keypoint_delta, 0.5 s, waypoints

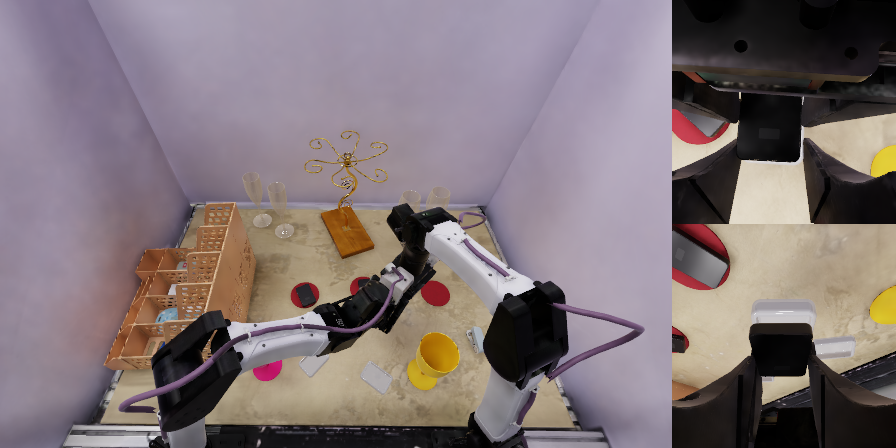R 154 676 370, 0 100 3, 68 2 -73, 43. L 132 702 348, 59 52 62, 72 1 -69, 49. Camera 814, 0 74 67, 100 0 0

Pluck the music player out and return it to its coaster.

R581509556504501484497499506 L462525443479501523489501499
